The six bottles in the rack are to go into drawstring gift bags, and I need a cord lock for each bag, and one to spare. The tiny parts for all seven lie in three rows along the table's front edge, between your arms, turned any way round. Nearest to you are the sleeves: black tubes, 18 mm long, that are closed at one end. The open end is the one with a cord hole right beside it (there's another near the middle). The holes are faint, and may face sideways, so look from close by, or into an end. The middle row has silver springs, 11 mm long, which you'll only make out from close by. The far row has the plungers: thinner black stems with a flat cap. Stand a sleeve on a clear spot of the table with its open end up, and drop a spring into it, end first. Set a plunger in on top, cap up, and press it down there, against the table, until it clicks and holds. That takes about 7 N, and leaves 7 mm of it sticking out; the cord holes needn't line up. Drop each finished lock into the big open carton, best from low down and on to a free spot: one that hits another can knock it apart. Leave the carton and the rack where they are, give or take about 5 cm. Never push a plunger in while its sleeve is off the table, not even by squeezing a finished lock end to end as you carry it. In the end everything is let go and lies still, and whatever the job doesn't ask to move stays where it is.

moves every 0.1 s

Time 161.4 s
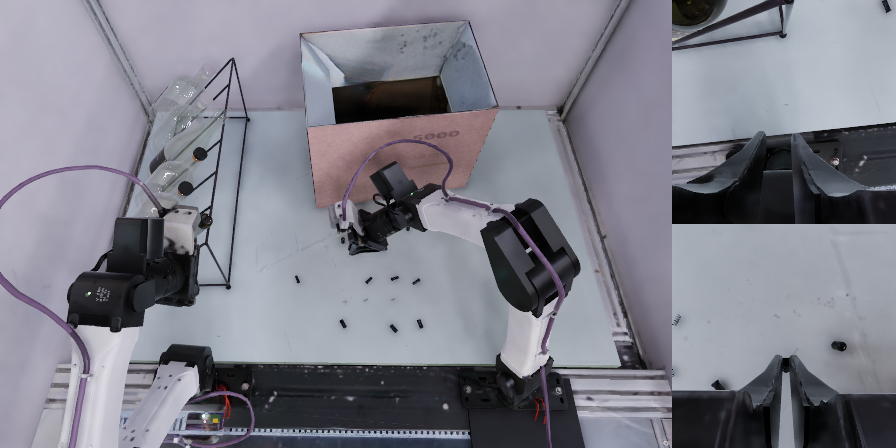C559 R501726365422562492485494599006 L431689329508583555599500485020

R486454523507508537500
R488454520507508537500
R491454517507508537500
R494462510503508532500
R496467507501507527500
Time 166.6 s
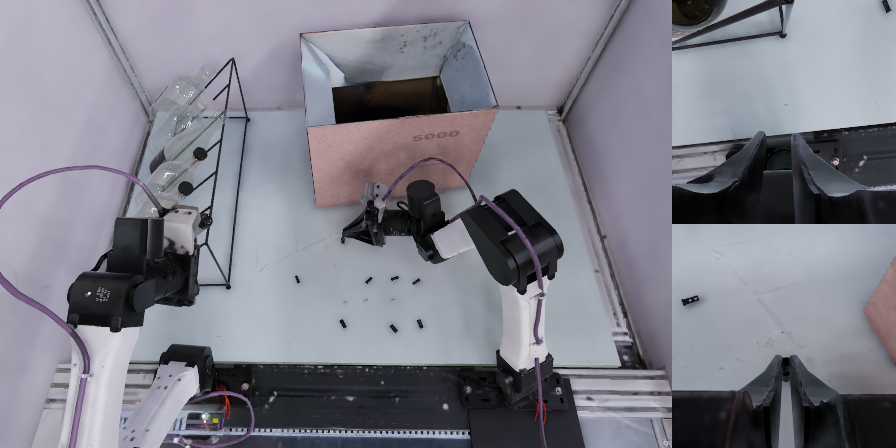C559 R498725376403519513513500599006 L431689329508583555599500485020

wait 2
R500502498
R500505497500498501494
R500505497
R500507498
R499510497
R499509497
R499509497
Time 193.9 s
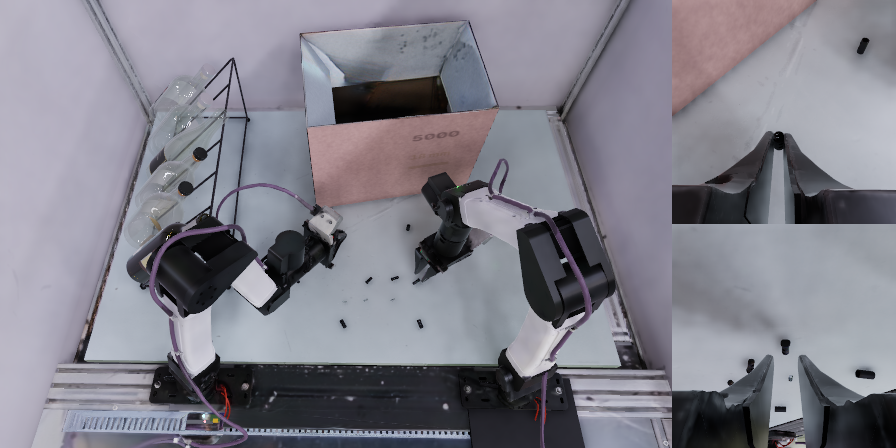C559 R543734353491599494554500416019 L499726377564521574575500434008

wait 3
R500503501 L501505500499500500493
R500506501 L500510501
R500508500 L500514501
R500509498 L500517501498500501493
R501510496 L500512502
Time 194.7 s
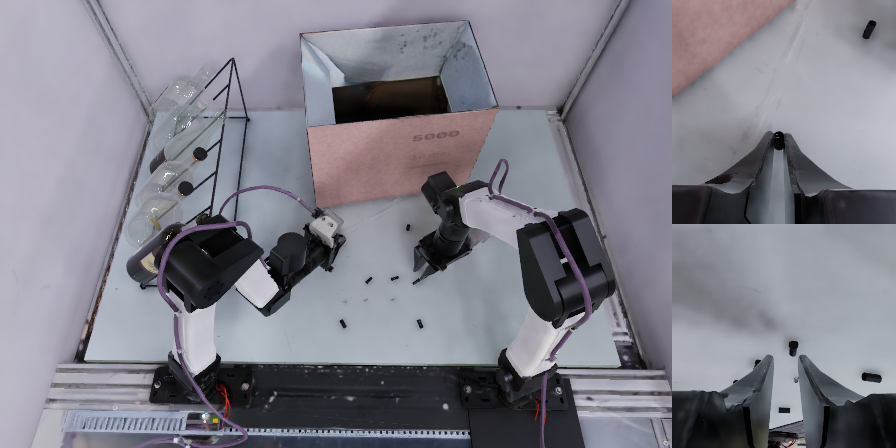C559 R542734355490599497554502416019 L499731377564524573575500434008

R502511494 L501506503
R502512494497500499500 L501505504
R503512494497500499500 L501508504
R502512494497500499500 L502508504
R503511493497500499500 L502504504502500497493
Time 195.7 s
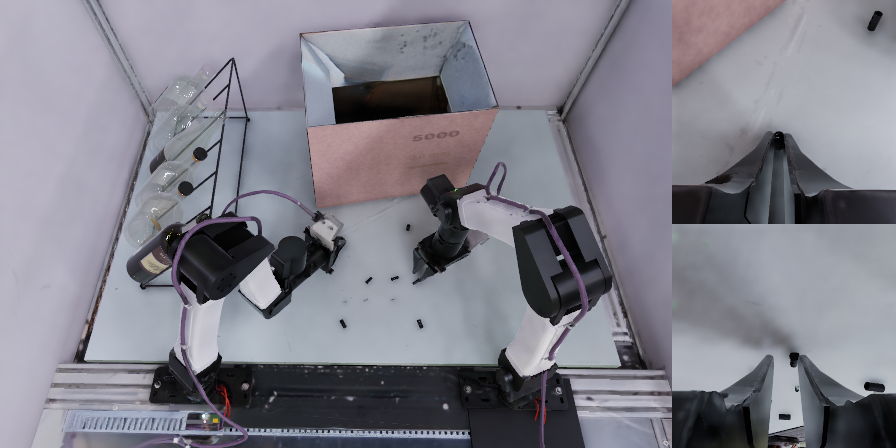C559 R542737354491599496554502416019 L499733377564523574576500435008

R503506494 L501502502
R501504496 L501502502
L500502501
L500502501
L501502500
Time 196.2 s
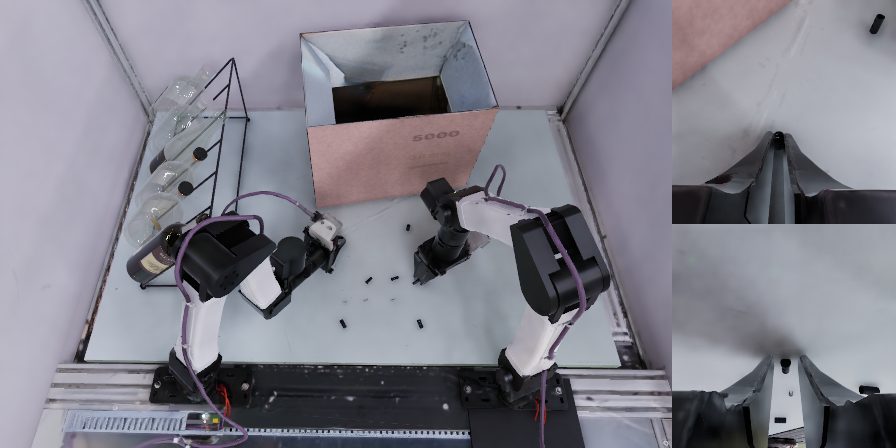C559 R543738353491599494554500416019 L499733378564522574576500435008

L501502500
L501502500
L501502499
L501502499
L500502499
L500502499
L500502499
L500502499
L500502499
L500502499
L500502499
L500502499
L500502499
L500502499
L500502499
R500500500500500500486 L500502499499500501514
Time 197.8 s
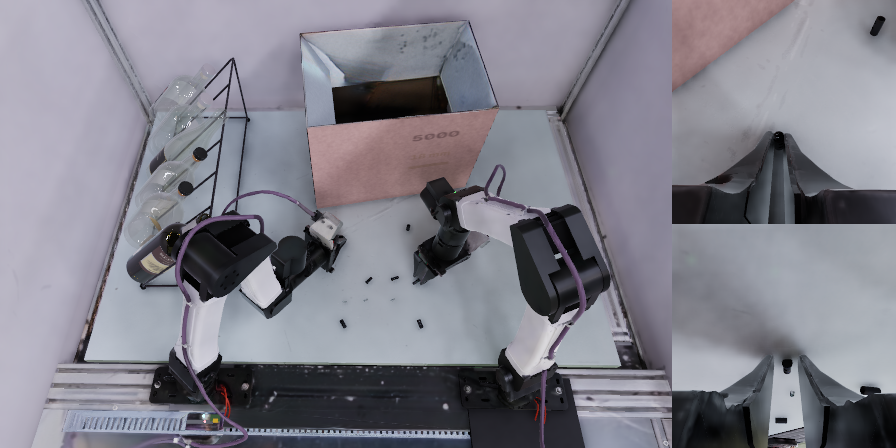C559 R543738353491599494554500416017 L499733378564522574576499435008

R500500500500500500486 L500502499499500501513
R500500500500500500491 L499502499499500501512
L500497500
L500497500
L500498500
L500498500
L500498500
L500498500
R500491500501497498500 L500498500
R501483501502494496500 L500498500
R501479502505487493500 L500498500
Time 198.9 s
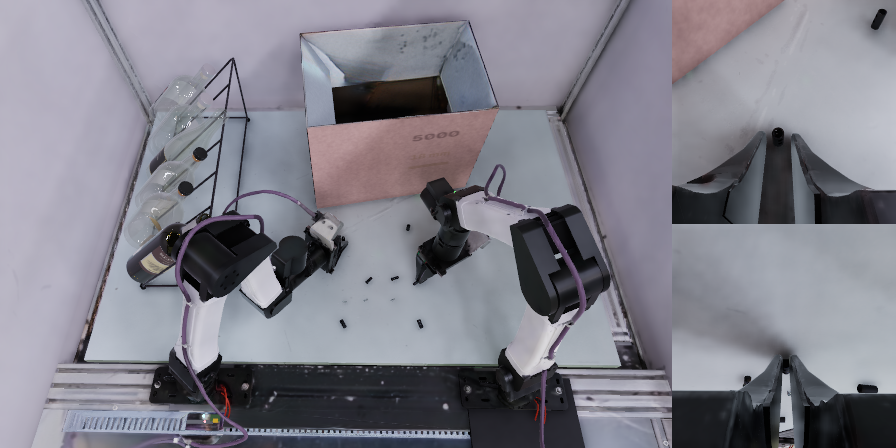C559 R543738353492599493554498416006 L499734378564523574576499435019

R500475506509481490500 L500498500
R499474510514476488500 L500498500
R500474511516474487500 L500498499
R502475515518474488500
R502476518519474488500 L500498500
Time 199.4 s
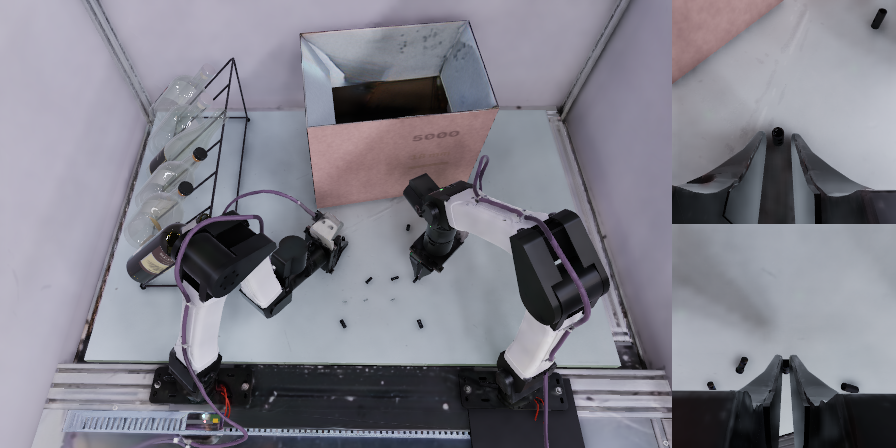C559 R542733353504600503573499432006 L499734378564524573576499435020

R502476520520473489500 L498488498
R499476523521473490500 L496477495
R497475526523473491500 L495464492499502501500
R496475528524473492500 L494455490498504502500
R496476528525474493500 L496468489494510507500
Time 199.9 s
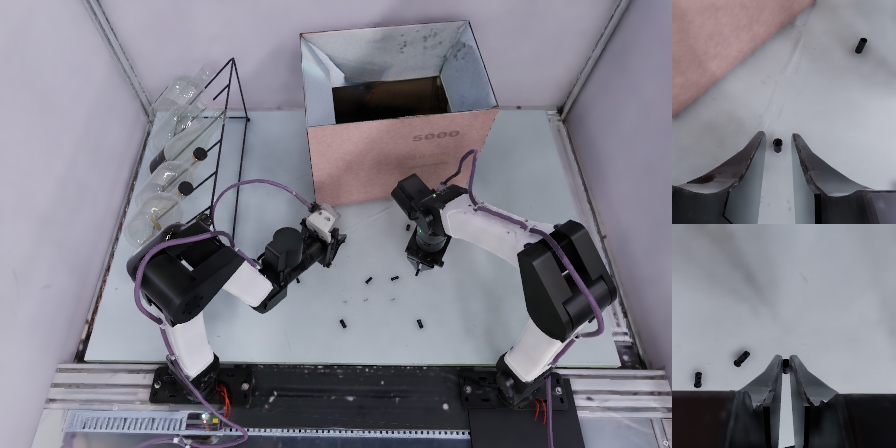C559 R541729357509597523590502457006 L498721376565523573575499434020

R497478526525474493500 L497489486488514512500
R498480524525474493500 L500508486484518517500
R496479525525474494500 L503514484483520520500
R495478527526474496500 L504510480485522520500
R493476528527475497500 L504506477487522519500
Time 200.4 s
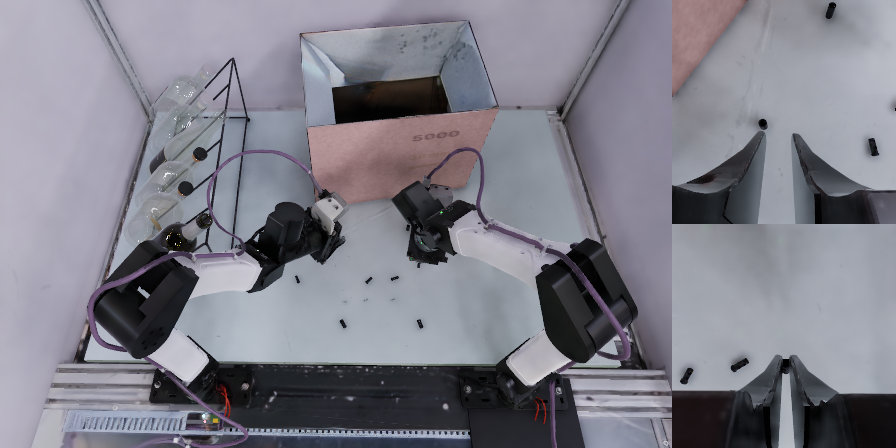C559 R541726361503590544599504485006 L498720371570546555562499421020

R492476528528475498500 L504504475488522519500
R491475529528474499500 L503504475489522519500
R490474529528474500500 L505504473490523519500
R489473529528474501500 L505504471491523519500
R489472528528474503500 L507507468491524519500
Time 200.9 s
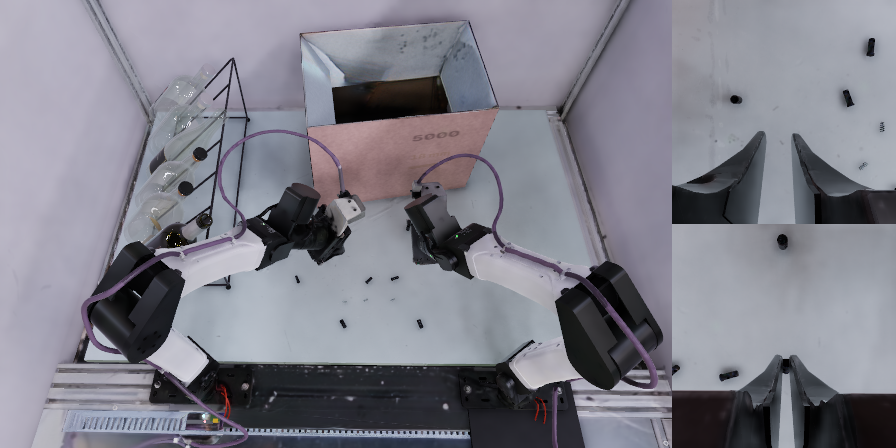C559 R541725365489578562599502515006 L499719364567567533544500410020

R489472527528473504500 L507511467491524520500
R488472527528473506500 L505515468492523521500
R486471526528472507500 L504516469492523522500
R484470526528471508500 L503515471494522522500
R483468524528471509500 L502514474496522522500
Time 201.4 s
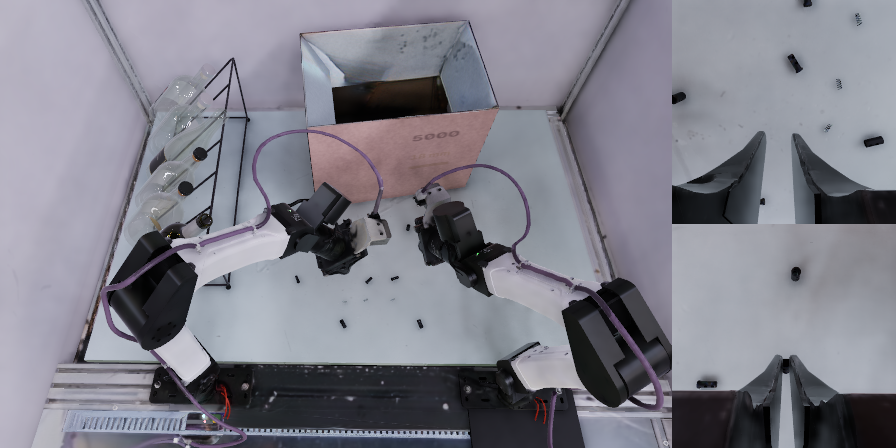C559 R542725369468565569591502541006 L501722352554584510519499402020

R482467523529470510505 L500514476498521522500
R482467521529470511500 L500515477499521523500
R482468519529469512500 L500515480500521523500
R482472517528469512500 L500516482501521523500
R483475514527468512500 L498517485501520523500
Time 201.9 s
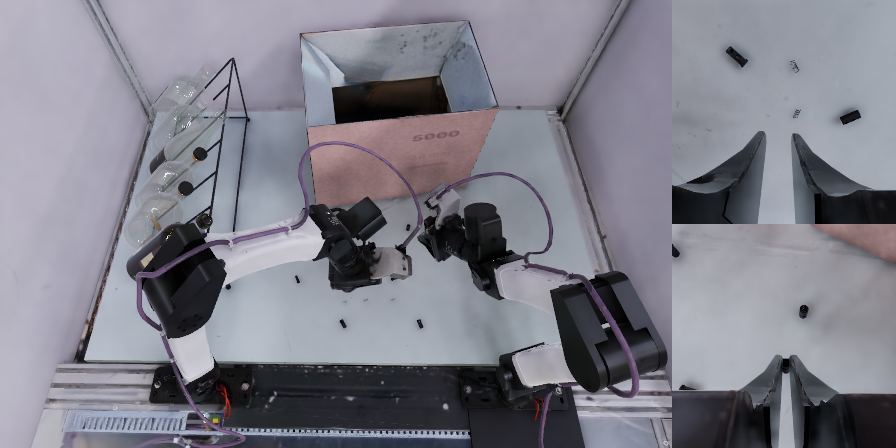C559 R541724373444548568578503562006 L503725344534594499497500400020

R483475511526468512500 L497517487502520523500
R484473509524475510500 L496513492502515517500
R484476504521476510500 L496513495503514515500
R486480502519477509500 L496511497503512513500
R489485501516478509500 L500511498503512512500
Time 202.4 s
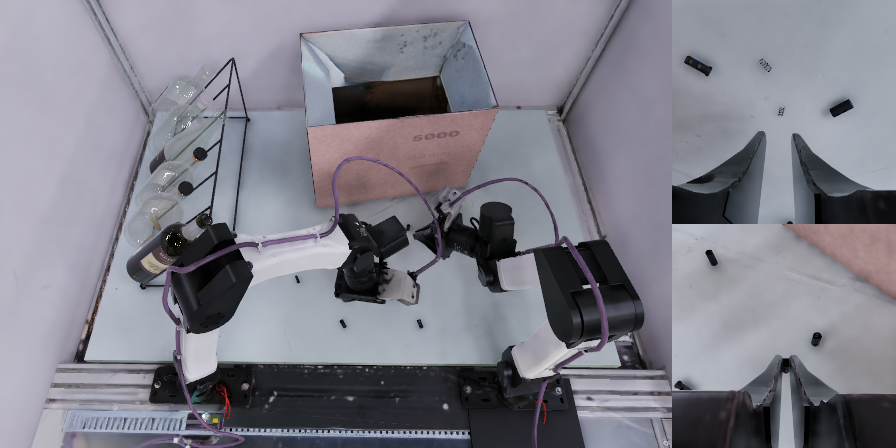C559 R539724375422531555558505581006 L502729339513599498479501402020

R492488501514482507500 L501512498502511511500
R492485502514484507500 L500512499502510510500
R491482504514487506500 L500510501502508508500
R493483504513489505500 L501509502502507507500
R494484505511490504500 L502509501501507506500
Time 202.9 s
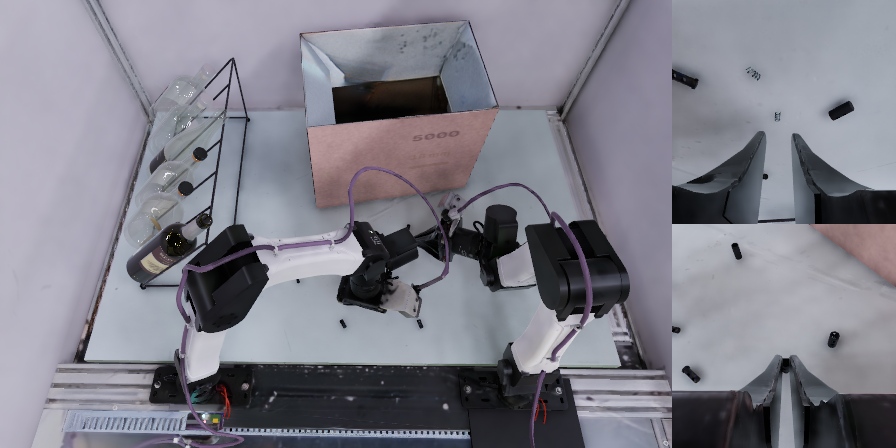C559 R538727373414524545547508588006 L502731339503600500471501404020

R495483507511492503500 L502507501501506505500
R496484508511494502500 L502507501500504504500
R496483509511496501500 L502505501500503503500
R497483510511497501500 L502505501499503502500
R497484510510497501500 L502505501499503502500
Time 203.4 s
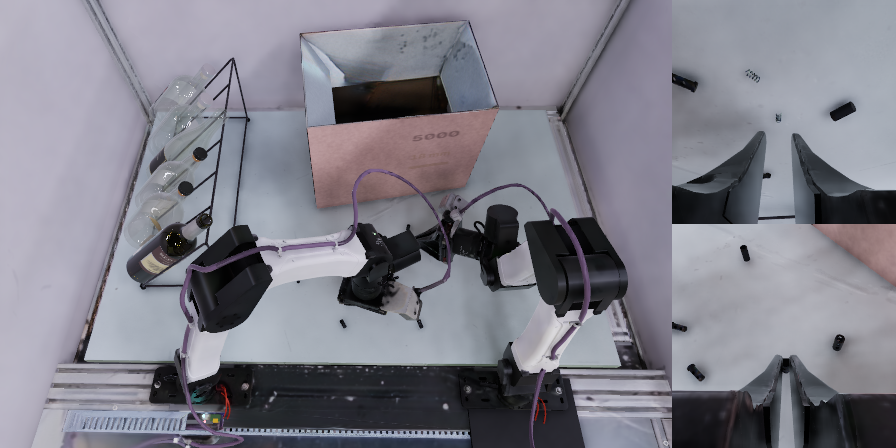C559 R537726372412522542545508589006 L502732339502600501469501405020

R497484510510497501500 L502506501499503502500
R497486509509497500500 L502505500499503502500
R498491506507498500500 L501504500
R500496502503499500500
hold
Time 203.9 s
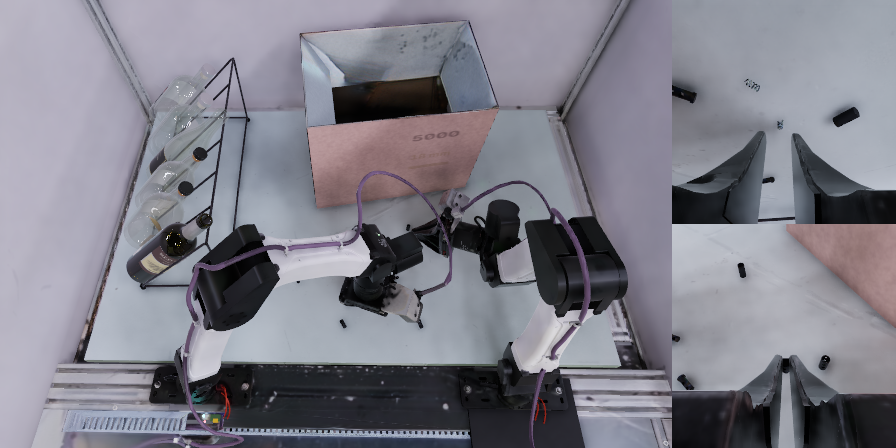C559 R537722375411517541542500591006 L502733339500600500467500406020

hold
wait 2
R500500509499501499490 L500505499500501500500
R500499517 L501509499500502500500
R500499519 L501510499
R500504517498502499494 L501512499
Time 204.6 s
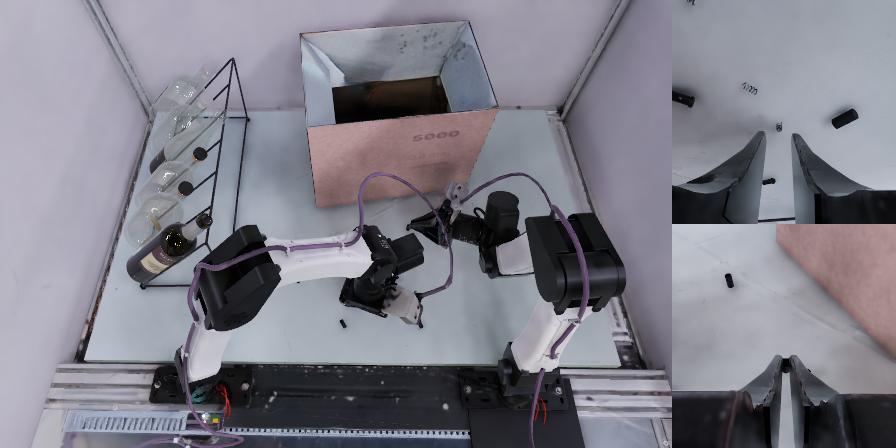C559 R536720379410516542542497591006 L503734339499600500465499406020

R501508512496502499494 L500512499
R501509511496503499494 L499511500
R501507512496503499494 L498511499
R501506511497503499494 L497512498
R502509509497503499494 L496512498
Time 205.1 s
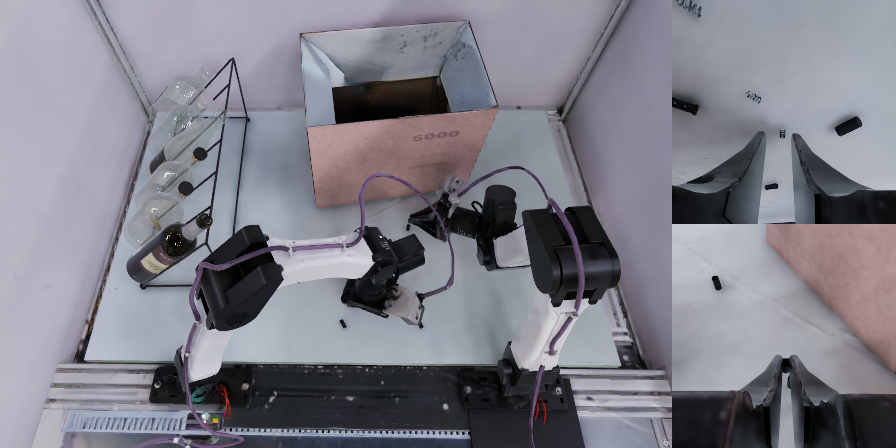C559 R536721383411516542542497591006 L504735339500600500465500406020

R502512506496503499494 L495511498
R502513504496503499494 L495510498
R502509504498503499494 L495509498
R502505505499503499494 L496507499
R502502505 L499504500
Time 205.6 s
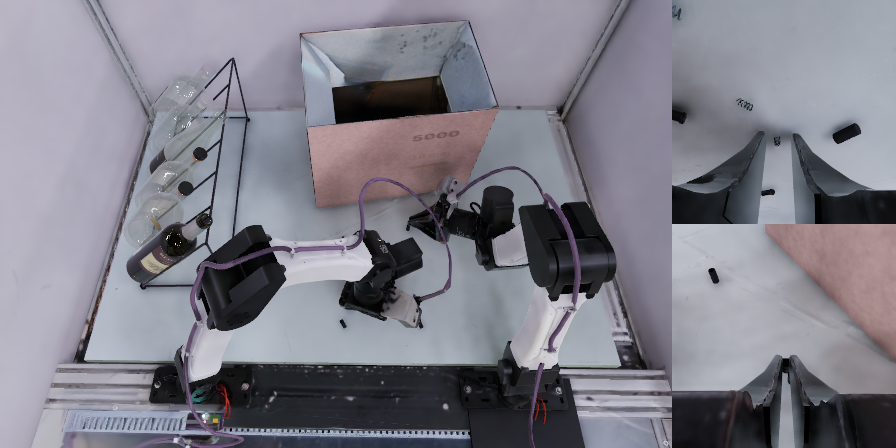C559 R536724384411518541542500591006 L502737338499600500465499406020

R502502505
R502502505
R501502505
R501502504
R501501503
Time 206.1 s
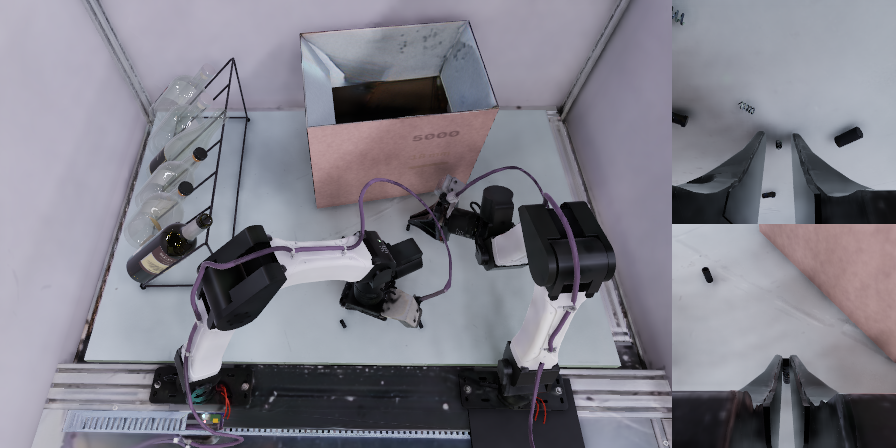C559 R537724385412518543544500590006 L503738338500600500465500406020

hold
hold
hold
hold
hold
R499502498 L500500500500501500486
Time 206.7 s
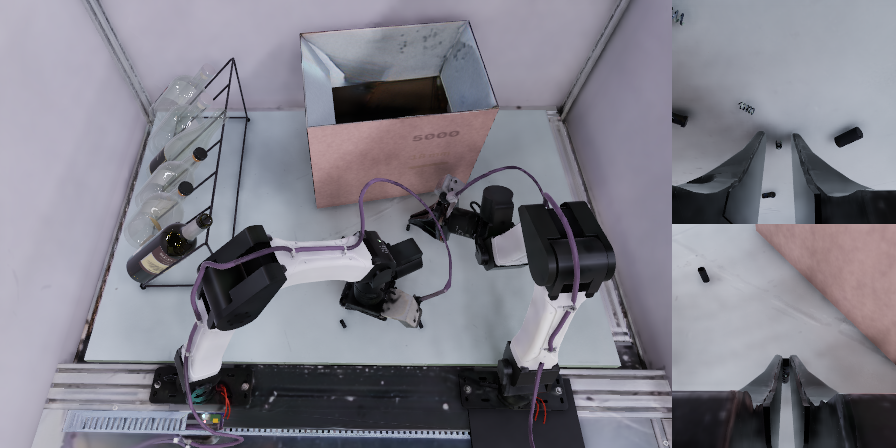C559 R537724385412519544545499590006 L503738338500600500465500407017

R499505497500498501494 L500500500500501500486
R499508497 L500500500500501500490
R499511497
R498508496
R498506496
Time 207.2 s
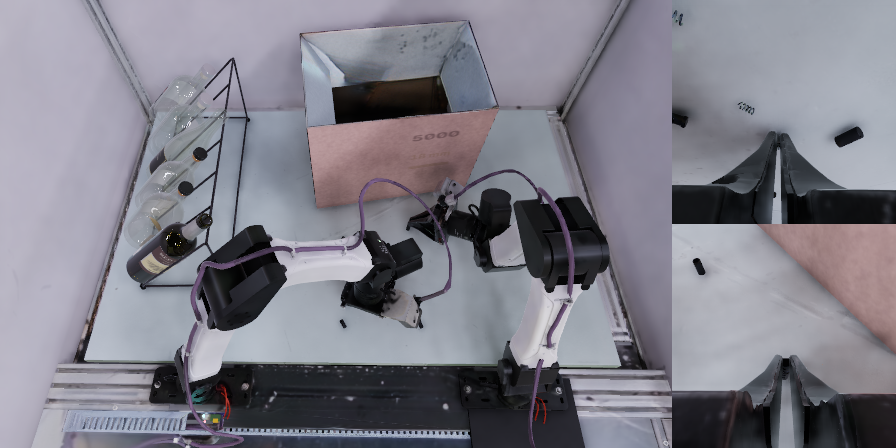C559 R537728385412519544545500590006 L503738338500600500464500407003

R498505496
R498503495
R498502494
R499501494
R499501494
